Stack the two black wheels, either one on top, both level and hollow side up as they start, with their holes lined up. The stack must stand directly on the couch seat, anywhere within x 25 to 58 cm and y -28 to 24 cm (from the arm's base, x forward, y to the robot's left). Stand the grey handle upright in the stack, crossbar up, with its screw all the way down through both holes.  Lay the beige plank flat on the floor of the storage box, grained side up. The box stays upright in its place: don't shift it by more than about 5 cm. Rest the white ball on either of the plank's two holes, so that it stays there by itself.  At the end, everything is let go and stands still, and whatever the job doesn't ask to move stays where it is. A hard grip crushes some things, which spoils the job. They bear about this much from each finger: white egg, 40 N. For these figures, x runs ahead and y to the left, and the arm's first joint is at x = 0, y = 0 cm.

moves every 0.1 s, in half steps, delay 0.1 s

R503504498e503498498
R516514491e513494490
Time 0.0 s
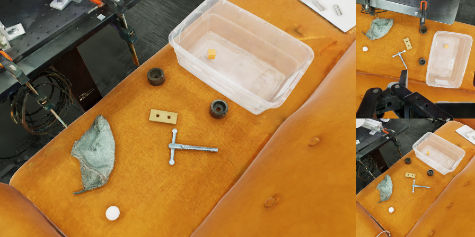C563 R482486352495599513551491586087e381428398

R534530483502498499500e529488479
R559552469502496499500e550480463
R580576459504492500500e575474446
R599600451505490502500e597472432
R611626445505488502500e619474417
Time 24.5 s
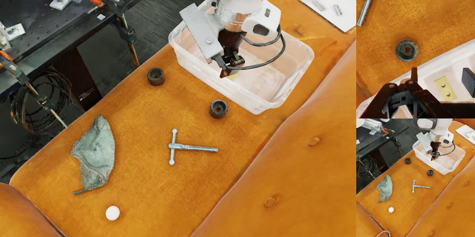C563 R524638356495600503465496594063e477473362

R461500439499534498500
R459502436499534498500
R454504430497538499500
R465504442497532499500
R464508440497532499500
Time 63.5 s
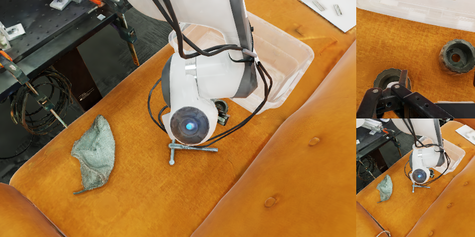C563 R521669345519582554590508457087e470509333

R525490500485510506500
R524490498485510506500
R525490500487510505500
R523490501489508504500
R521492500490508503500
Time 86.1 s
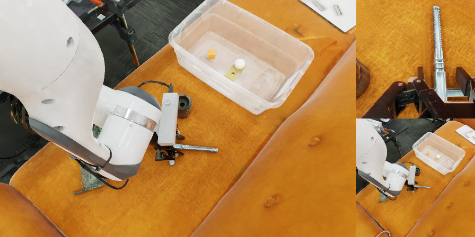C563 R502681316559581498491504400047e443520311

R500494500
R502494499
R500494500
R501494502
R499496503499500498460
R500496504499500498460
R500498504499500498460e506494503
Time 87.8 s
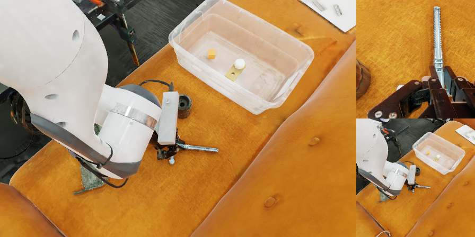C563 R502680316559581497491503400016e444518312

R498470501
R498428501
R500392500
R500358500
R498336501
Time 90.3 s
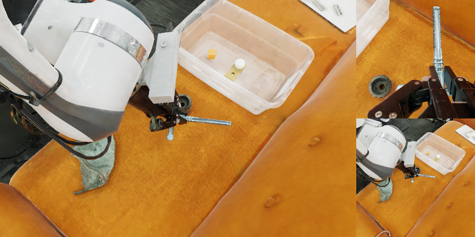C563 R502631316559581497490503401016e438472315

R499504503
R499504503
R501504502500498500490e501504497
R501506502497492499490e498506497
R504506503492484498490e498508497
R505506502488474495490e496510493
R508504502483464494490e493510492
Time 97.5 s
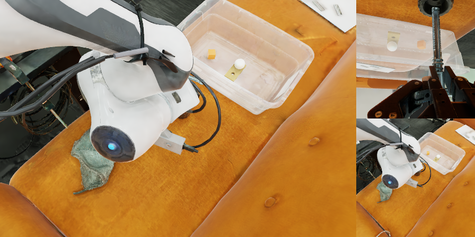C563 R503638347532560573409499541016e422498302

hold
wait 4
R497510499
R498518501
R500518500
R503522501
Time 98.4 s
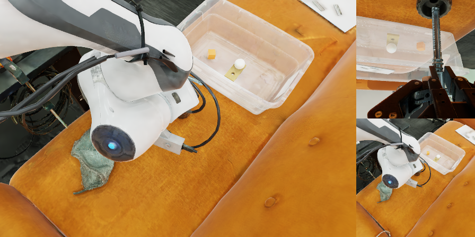C563 R502639347531561573409498541016e423498302

R506522499
R506522499
R506522499
R507518501
R507514501e494522497
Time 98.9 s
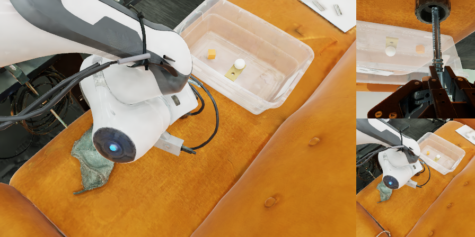C563 R501641347531561573409498541016e423500302

R506512499e492520498
R506508499
R508506498
R508504498
R508502498
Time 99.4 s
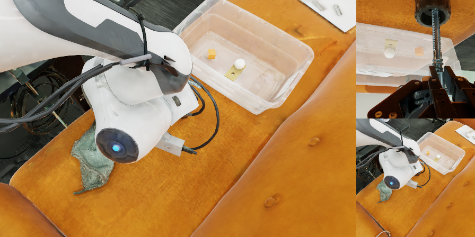C563 R502643348530561573408498540016e423502302

R506502499
R506502499
R504502500
R503502501
R503504501
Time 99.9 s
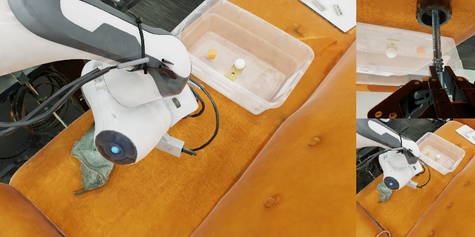C563 R502643347532561573409499541016e422503302

R501504502
R501504502
R498504501
R498504501
R498506501
R498506501
R498506501
R498506501
R498508501
R498508501
R498510501
R498512501
R498512501
R498514501
R498514501
R498516501
R498516501
R498516501
R498516501
R497516502
R497516502
R497516502
R497516502
R497516502
R497516502
R497516502
R497516502
R496516500
R496516500
R498498501e500496500
R500468500e496470500
R500452500e491456500
R498452501e491456500
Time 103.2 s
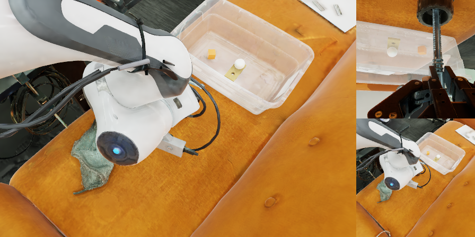C563 R504642348532560573409500541016e422503302

R493458499
R485464502
R483470503
R483470503
R483470503
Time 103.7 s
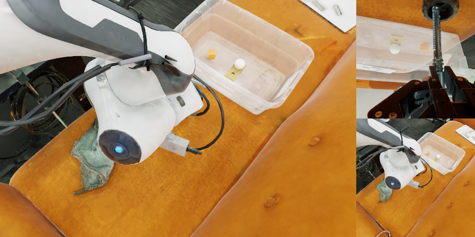C563 R505640347533560573409500541016e422501302

R485472502
R488480502
R492488502
R497496504
hold
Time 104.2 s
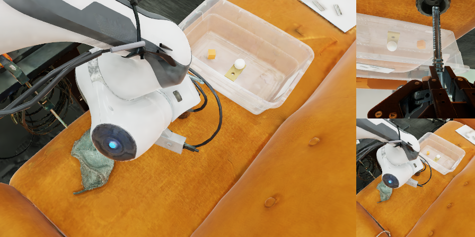C563 R502637347531561573408499540016e421498302

R504506500
R506506499
R506506499
R506506499
R506506499
R506506499
R506506499
R504506500
R507516501
R508524502
R506524503
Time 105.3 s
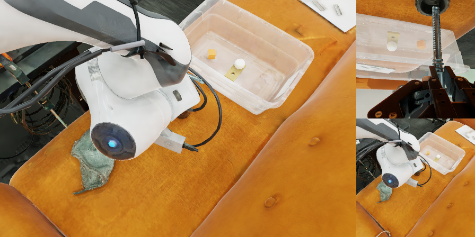C563 R503637348532561573409499541016e421498302

R504526503
R501526502
R497522499
R496520497
R494518497
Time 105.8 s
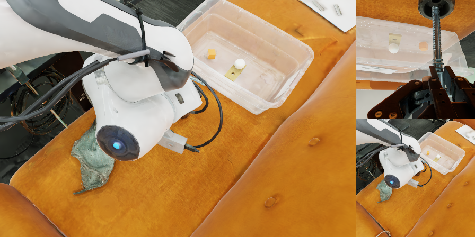C563 R504640348533560573409498542016e422502302

R494516497
R492514498
R492512498
R492510498
R492510498496494497490
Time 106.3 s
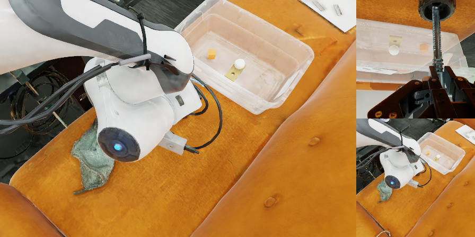C563 R504641348533560573409498542016e422503302

R495508498496494497490
R496506500
R497504499
hold
hold
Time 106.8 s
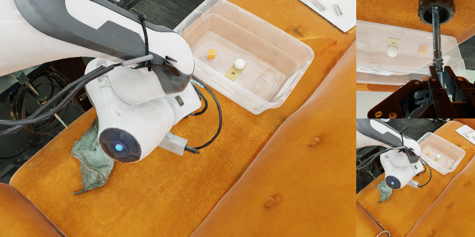C563 R504643348532561573409499540016e423503302

R498502501
hold
hold
hold
R500502500
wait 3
R500502500
R500504500
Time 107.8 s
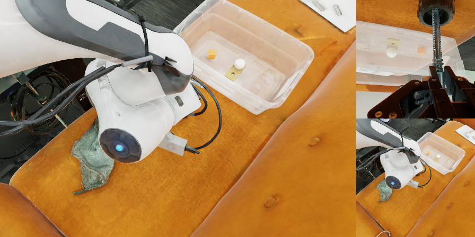C563 R503643348531561573408500540016e423504302

R500504500
R500504500
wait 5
R497510499
R496520500
R494528501
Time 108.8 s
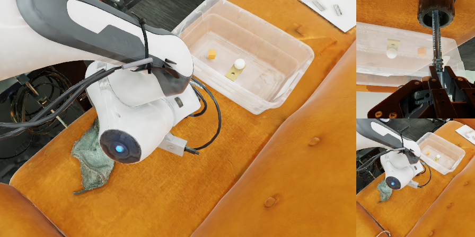C563 R503644348531561573408499540016e423505302

R494532501
R497528502
R501522502
R503518501
R503514501
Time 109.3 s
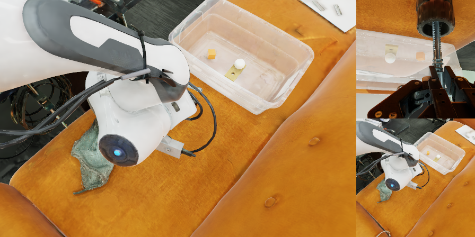C563 R502649348532560573409499540016e423508302

R502512499
R502508499
R502506499
R501504502
R501504502
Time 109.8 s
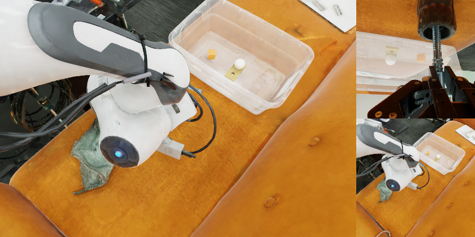C563 R502650348532560573409500541016e423510302

hold
hold
R500502500
hold
R499502498
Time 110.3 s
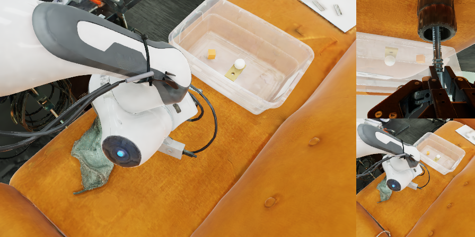C563 R502651348531561573408500540016e424510302

hold
hold
R501500502
R501500502
hold
R500502500
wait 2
R500502500
R500504500
R500504500
R500504500
R500504500
hold
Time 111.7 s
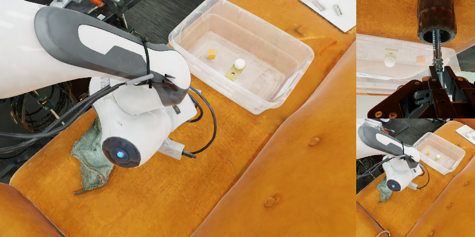C563 R502652348532561573408500540016e424511302

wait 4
R500502500
R500506500
R500510500
R501512502
R501508502
R501506502
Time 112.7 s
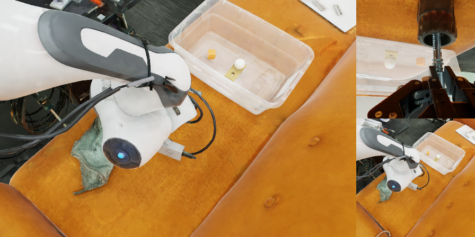C563 R502654348531561573408500540016e424512303

hold
hold
R500504500502500499532
R500504500502500499532
R500504500502500499531
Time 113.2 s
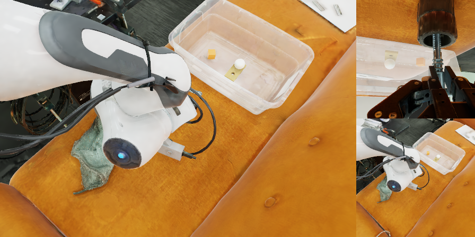C563 R502654348532561573408500540021e424512303

R500500500503500501522
R498498501501500502513
R498494501
R498494501
R498494501
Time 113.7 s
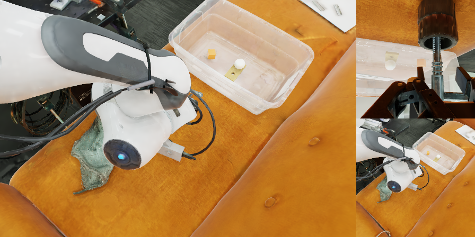C563 R502655348532561573408500540048e424513303

R498494501
R498494501
R499494498
R499496498
R499496498
R494490490
R491486480
R481476462
R474470450
R471468445
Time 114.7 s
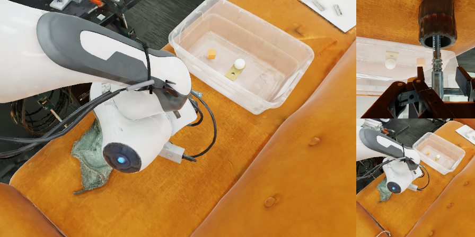C563 R501652345531561573408499539048e424510302

R477474458
R479464466
R481452474
R482452485
R487452493
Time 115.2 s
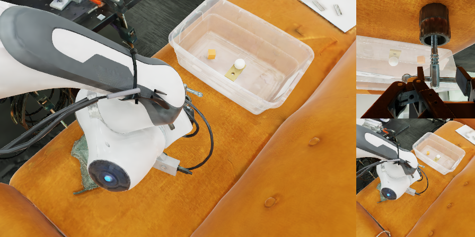C563 R498646337531561573408499539048e421505301

R491464500
R494474506e475486496
R496484509e475496496
R496490509
R497492506
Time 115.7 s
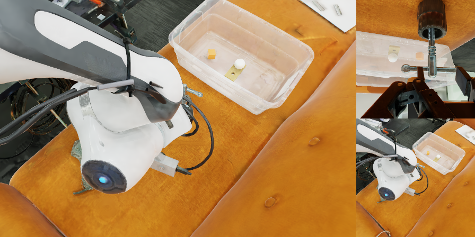C563 R497643336530561573408498539048e419501301

R497494504
R499494503
hold
hold
R504504500
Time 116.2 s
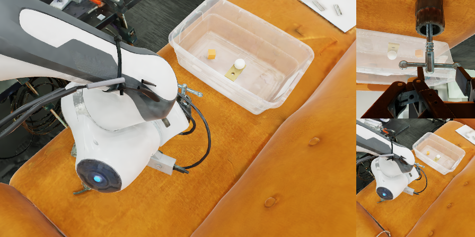C563 R497641337531560574408498540048e417501301

R504506500
R504508500
R503508498
R502506499
R502506499
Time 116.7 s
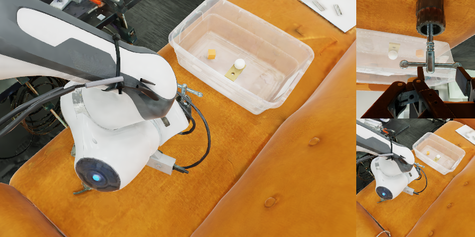C563 R497641337531561573408499540048e417501301

R503506501
R503504501
hold
hold
hold
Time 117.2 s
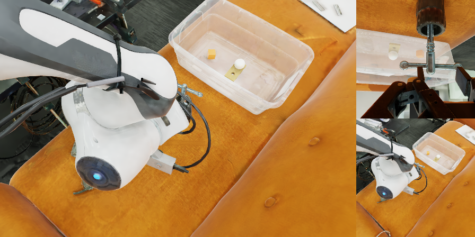C563 R497642337531561573408499540048e417501301

R500502496
R500502496
hold
hold
hold
hold
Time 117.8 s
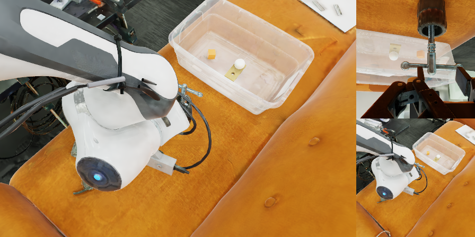C563 R497642337532561573409499540048e417501301

hold
hold
hold
hold
hold
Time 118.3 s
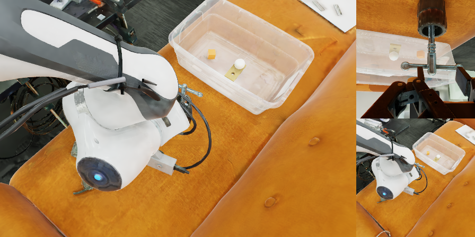C563 R497642337532561573409499540048e417501301

hold
hold
hold
hold
hold
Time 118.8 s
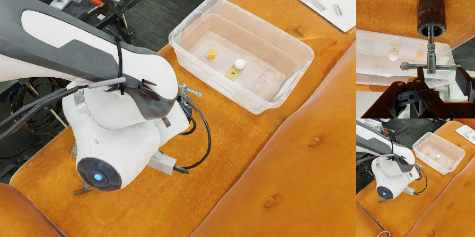C563 R497642337531561573409499540048e417501301

done
